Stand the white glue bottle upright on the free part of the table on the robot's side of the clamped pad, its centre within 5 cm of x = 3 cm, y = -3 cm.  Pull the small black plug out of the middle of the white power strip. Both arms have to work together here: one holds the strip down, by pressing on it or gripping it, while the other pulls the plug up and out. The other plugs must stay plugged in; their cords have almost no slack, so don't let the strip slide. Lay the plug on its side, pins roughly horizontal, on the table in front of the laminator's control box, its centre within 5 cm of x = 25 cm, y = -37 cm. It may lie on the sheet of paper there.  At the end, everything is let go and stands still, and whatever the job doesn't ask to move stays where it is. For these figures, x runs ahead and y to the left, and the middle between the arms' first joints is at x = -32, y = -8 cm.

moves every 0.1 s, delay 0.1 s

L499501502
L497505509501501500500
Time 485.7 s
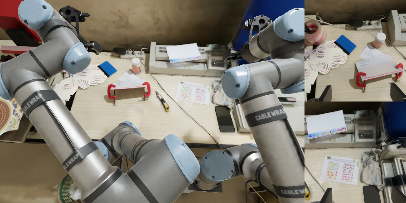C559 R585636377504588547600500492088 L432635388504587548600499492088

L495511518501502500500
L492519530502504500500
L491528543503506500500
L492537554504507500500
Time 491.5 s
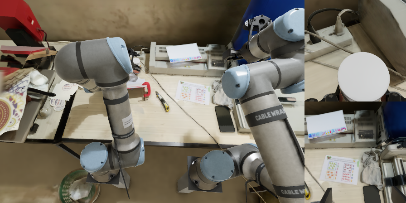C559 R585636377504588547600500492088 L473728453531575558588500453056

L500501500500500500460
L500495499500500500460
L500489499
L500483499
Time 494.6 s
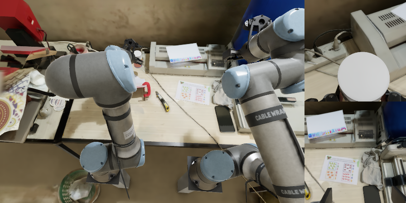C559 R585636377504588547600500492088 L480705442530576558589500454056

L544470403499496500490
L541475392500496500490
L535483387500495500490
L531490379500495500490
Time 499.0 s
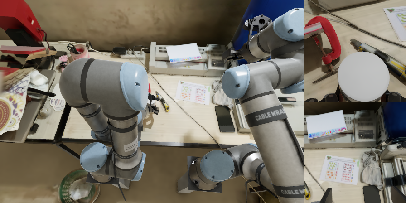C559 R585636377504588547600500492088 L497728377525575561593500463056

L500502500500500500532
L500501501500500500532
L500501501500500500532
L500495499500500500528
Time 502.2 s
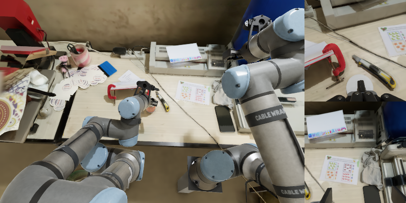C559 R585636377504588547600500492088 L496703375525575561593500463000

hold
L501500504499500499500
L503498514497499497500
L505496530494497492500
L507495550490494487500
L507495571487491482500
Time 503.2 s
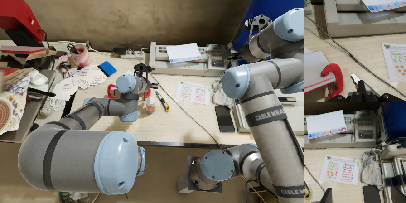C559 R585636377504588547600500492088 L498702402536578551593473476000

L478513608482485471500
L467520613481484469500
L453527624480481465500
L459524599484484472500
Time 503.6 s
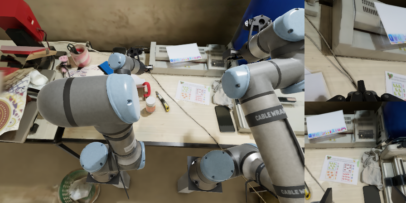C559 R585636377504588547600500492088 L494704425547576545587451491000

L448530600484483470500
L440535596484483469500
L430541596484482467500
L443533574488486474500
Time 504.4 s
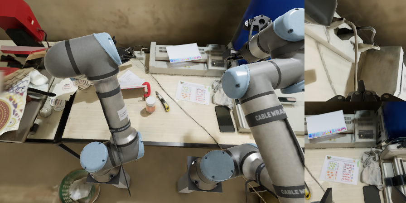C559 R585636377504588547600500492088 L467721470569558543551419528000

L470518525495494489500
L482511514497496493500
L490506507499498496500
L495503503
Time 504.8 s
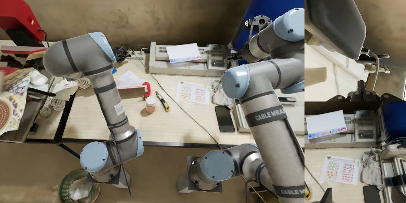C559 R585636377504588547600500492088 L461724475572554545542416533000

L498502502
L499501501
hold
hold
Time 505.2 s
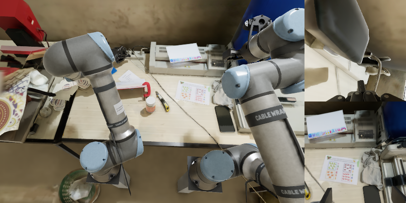C559 R585636377504588547600500492088 L460725476572553545541415534000

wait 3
R499499502
R495496509
R489491519499500501500
R481486533498500501500
R473482547496500502500
R463479562495500502500
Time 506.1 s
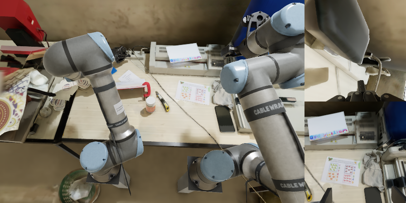C559 R583634381503588547600501492088 L460725476572553545541415534000

R453479576494501502500
R442482589493501503500
R431488601492501503500
R420496611492501503500
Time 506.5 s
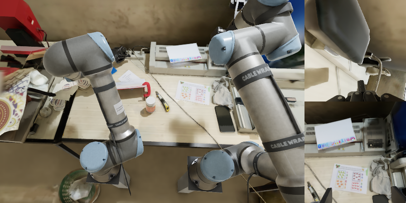C559 R572629401502591542600502491088 L460725476572553545541415534000

R436500588494501502500
R428509593493501502500
R419520598493501502500
R434519578494501501500
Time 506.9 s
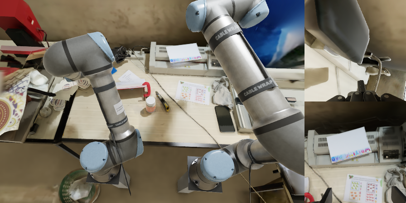C559 R555629425500593537599504490088 L460725476572553545541415534000

R421531586493501501500
R410544591492501501500
R426538573494501501500
R414552579493501501500
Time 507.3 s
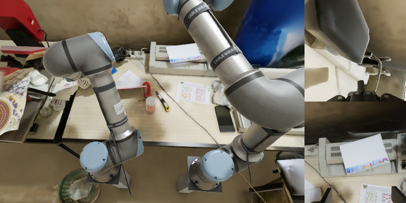C559 R539635444499595532599504489088 L460725476572553545541415534000

R405566580493501500500
R423556563494501500500
R413571565493501500500
R407583563493501500500
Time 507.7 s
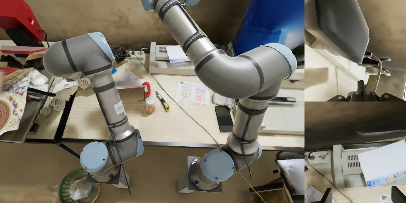C559 R516650464499597526599504488088 L460725476572553545541415534000

R426569548494501500500
R419582547494501500500
R417591543494502499500
R434575532495501499500
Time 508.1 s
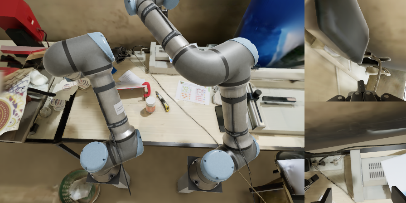C559 R497668477500598521599503487088 L460725476572553545541415534000

R431584529495502499500
R432588524495502499500
R431594521494502499500
R434594516495501499500
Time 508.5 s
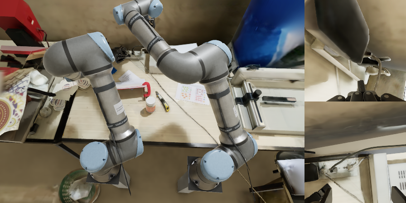C559 R483686484501598517599502486088 L460725476572553545541415534000

R442587511495501499500
R454573507496501499500
R467554504497501499500
R479535502
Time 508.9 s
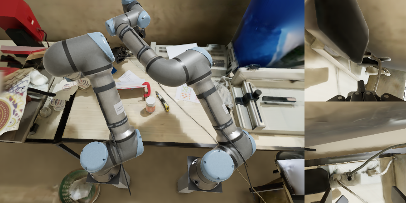C559 R468706487501599513599501485088 L460725476572553545541415534000

R488521500
R493511500
R496506499
R498504500
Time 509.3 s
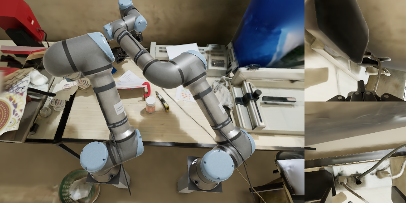C559 R465713488502599512599500484088 L460725476572553545541415534000

R498502500
R499502500
hold
hold
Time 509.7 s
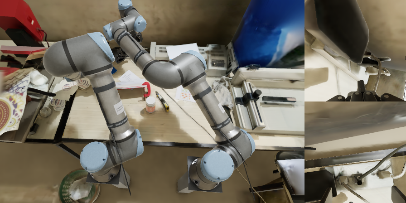C559 R464713488502599512599500484088 L460725476572553545541415534000

hold
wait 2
R500503499500500500460 L503503504
R500506499500500500460 L505506508
R500509499500500500460 L508508511
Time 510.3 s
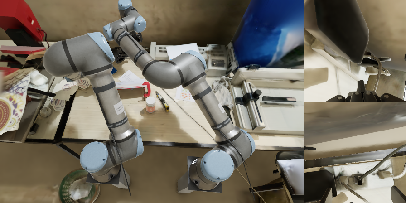C559 R464714488502599512599500484088 L460725476572553545541415534000

R500509499 L509510513
R500508499500500500460 L509510513
R500507499500500500460 L509509513
R500506499500500500474 L508509512
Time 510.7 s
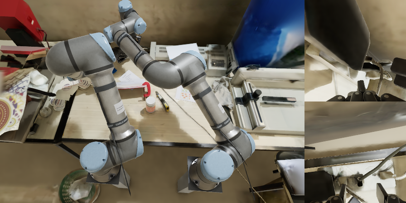C559 R464717487502599512599500484048 L462727479572553545541415534000

R500504499500500500476 L506507509
R500505500501500500481 L504507506
R500506500501500500493 L503507503
R500505500 L502506502
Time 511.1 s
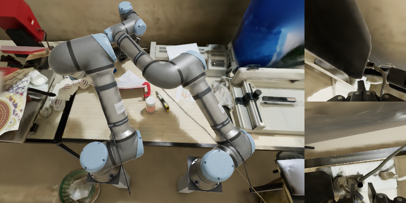C559 R464719487502599511599499484023 L464729482572553545541415534000

R500505501 L501506501
R500505501 L501505500
R500504501 L500504500
R500504500 L500503500
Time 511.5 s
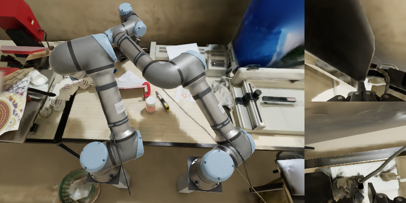C559 R464721487502599512599500484023 L464730482572553545541415534000

R500505500 L500503500
R500505500 L500503500
R500504500 L500502500
R500504500 L500502500
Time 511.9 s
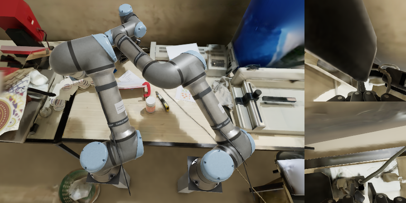C559 R464722487502599512599500484023 L464731482572553545541415534000

R500504500
R500505500 L500502499
R500505500 L500502499
R500505500 L500502499
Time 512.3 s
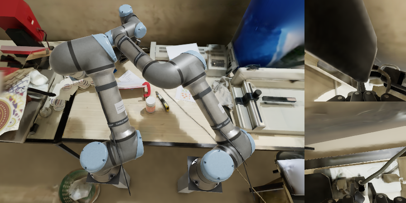C559 R464722487502599512599500484023 L464731482572553545541415533000

R501506499 L500502499
R501506499 L500503499
R500505500 L500503499
R500505500 L500503499
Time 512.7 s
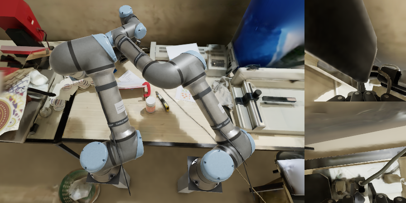C559 R464724487502599512599500484023 L464731482572552545541415533000

R500504500 L500503499
R500505500 L500503499
R500504500 L500503499
R500503500 L500503498
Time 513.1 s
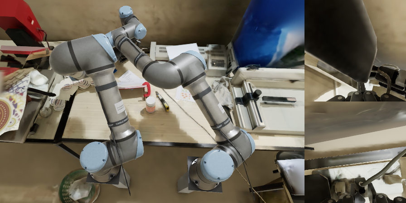C559 R464724487502599512599500484023 L464731482572552545541415533000

R500503500500500500477 L500503498
R500502500500500500477 L500503498
R500502500500500500477 L500503498
L500503498
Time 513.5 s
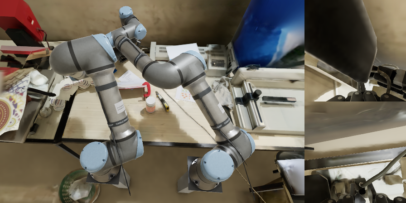C559 R464725487502599512599500484015 L464731482572552545541415533000

R500501500500500500485 L500503498
R500500500500500500486 L500503498
R500500500500500500486 L500503498
L500503498
L500503498
L500503498
L500503498
L500503498
L500503498
L500503498
L500503498
L500503498
L500503498
L500503498
L500503498
R500499500 L500503498
R500497500 L500503498
R500495500 L500503498
R500492499 L500503498
R500489499 L500503498
R500485499 L500503499
R501481498 L500503499
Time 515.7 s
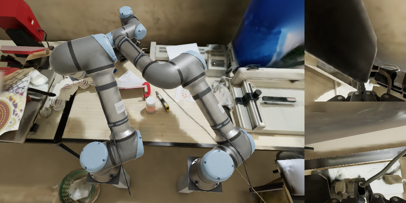C559 R464725487503599512599499484015 L464731482572552545541415533000

R501478496 L500503499
R501475496 L500498498
R500473497 L499493497
R500473497 L499488496
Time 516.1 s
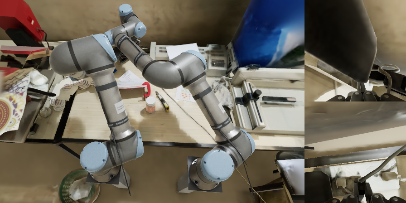C559 R464720486503599512599499484015 L464731482572552545541415533000

R500475498 L499486496
R500474497 L496483493
R500474495 L493483490
R501473494 L491484487
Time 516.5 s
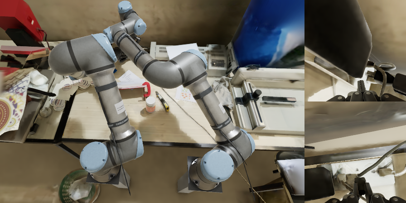C559 R464716486503599512599499484015 L463728481572553545541415534000

R501473493 L490484485
R501473492 L489483483
R501473492 L489483483
R501473492 L488483483
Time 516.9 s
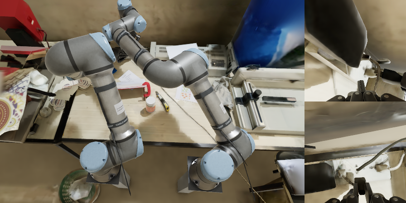C559 R464711484503599512599499484015 L461725478572553545541415534000

R502473492 L488483483
R501478494 L491487486
R501484496 L494490490
R501489497 L496493494
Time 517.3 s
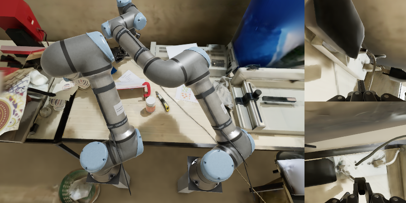C559 R465705482502599512599499484015 L458722473572553545541415534000

R501492498 L498495497
R501494499 L499496498
R501495500 L500497499
R500495500
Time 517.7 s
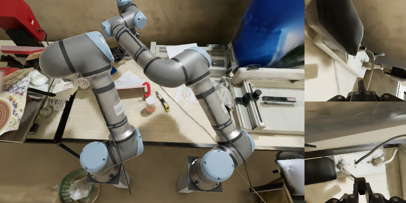C559 R465704482502599512599500484015 L458721473572553545541415534000

R500497500
R500498500
hold
hold
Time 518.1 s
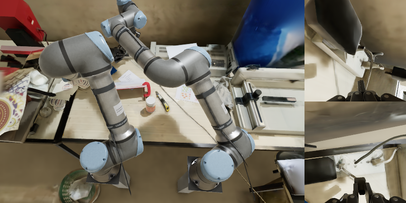C559 R465703482502599512599500484015 L458720472572553545541415534000

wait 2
R501499500
R504496497500501500490
R510491492501503499490
R517484486502506498490
R525478479503509497490
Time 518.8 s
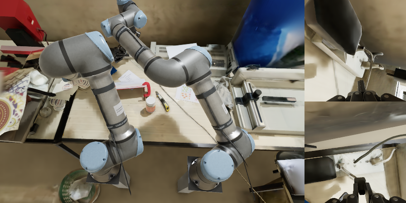C559 R466702481503599513599499483015 L458720473572553545541415534000

R533473472504511496490
R542469464505514496490
R551467456505516495490
R559467448506517495490
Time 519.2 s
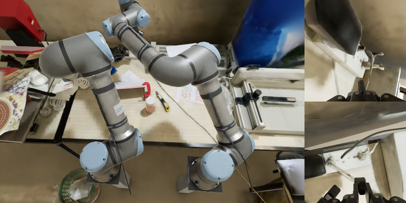C559 R473696475507599515597497475015 L458720473572553545541415534000

R567468440507518495490
R574472433508519494490
R580476427509520494490
R585482422510520495490
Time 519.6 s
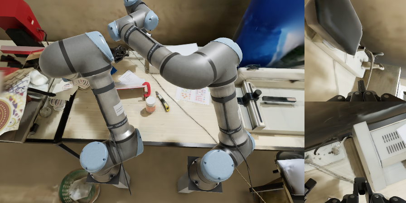C559 R490687459515597520591495458015 L458720473572553545541415534000

R588488419510520495490
R589494418511519496490
R588501420511518496490
R585506423510517496490
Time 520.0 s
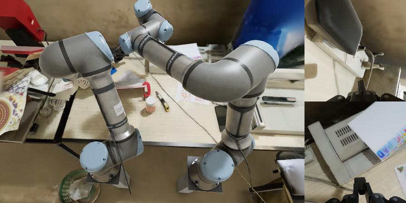C559 R511683440522594525582495444015 L458720473572553545541415534000

R580510428510515497490
R573513435509513497490
R563514443507511498490
R552513454506509498490
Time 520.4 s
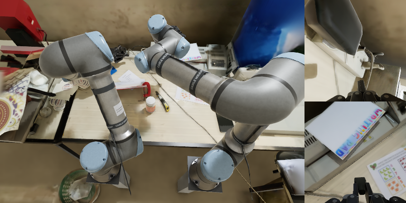C559 R529685423528591529575498434015 L458720473572553545541415534000

R538511466504507499490
R524508478503504499490
R514505487502503499490
R507503494
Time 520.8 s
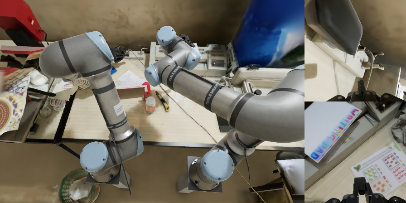C559 R537687415531590531571500430015 L458720473572553545541415534000

R504502497
R502502499
R501501499
R502505502
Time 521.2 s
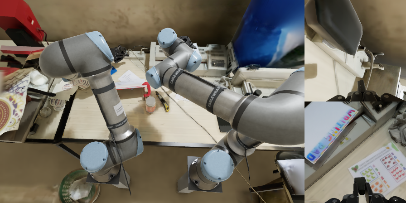C559 R538688414531590531570500429015 L458720473572553545541415534000

R505514509502500497490
R511529518505501494490
R520546528509502489490
R531561534513504485490
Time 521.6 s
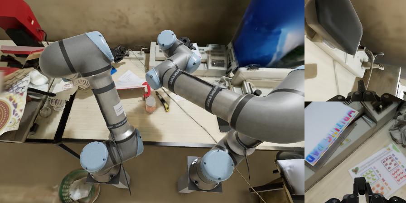C559 R540692417534588533570500429015 L458720473572553545541415534000

R541572536516505482490
R552578534519505479490
R561578528520506477490
R568573518522506475490
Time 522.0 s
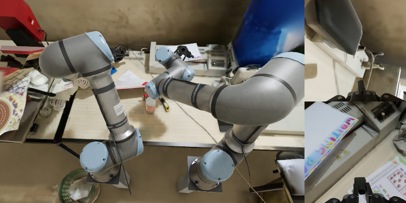C559 R550709425549576543567499426014 L458720473572553545541415534000

R573564508522505475490
R574553497521505476490
R571541489520504477490
R564529484518504480490
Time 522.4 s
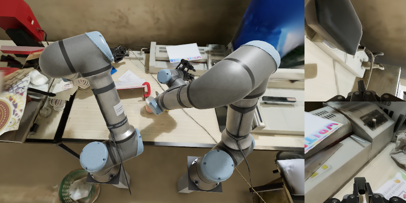C559 R564723428563558552564499423014 L458720473572553545541415534000

R554519482515503483490
R540511484511502488490
R526506489507501492490
R516503493504501495490
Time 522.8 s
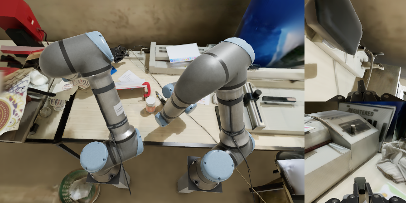C559 R579728423572540557562500421014 L458720473572553545541415534000

R508502497502500497490
R505502498
R503502499
R502502500
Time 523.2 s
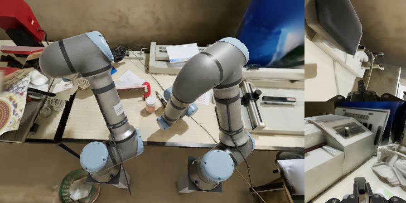C559 R580729422573537558562500421014 L458720473572553545541415534000

hold
hold
hold
hold
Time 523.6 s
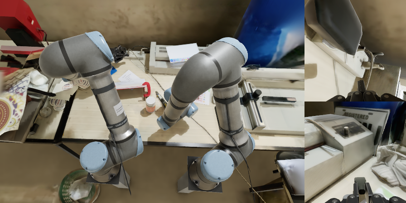C559 R581729422573537557562500421014 L458720473572553545541415534000

hold
hold
R499503500 L498497498499500500540
R499507500 L496494496499500500540
R499508500 L495492494499500500540
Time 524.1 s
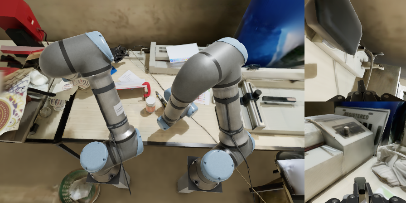C559 R581729422573537557562500421014 L458720473572553545541415534000

R499508500 L494491493500500500540
R499506500500500501540 L494490493500500500540
R499504500500500501540 L494490492500500500540
R500502499500500501540 L495490492500500500540
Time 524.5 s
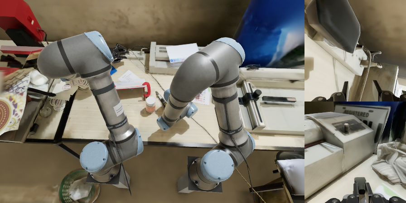C559 R581731422573537557562500421014 L456718471572553545541415534041

R500501499500500500540 L495490492500500500540
R499496498500500500540 L494488491500500500538
R497491497500500500540 L493485490500500500525
R496486496500500500538 L491483489500500500511
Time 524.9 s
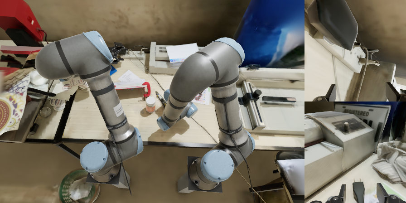C559 R581731422573537557562500421054 L455715469572553545541415534080

R494481495500500500534 L491482488500500500507
R495482496500500500531 L491484489
R495483496500500500520 L494488491
R496486497500500500506 L496493494
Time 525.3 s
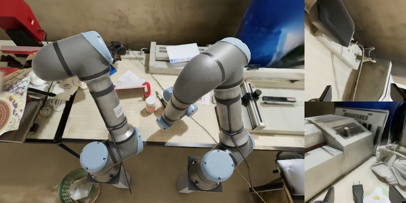C559 R580728421573537557562500421085 L453711467572553545541415534088

R497488497 L498496496
R497490497 L499498498
R498491497
R498492498
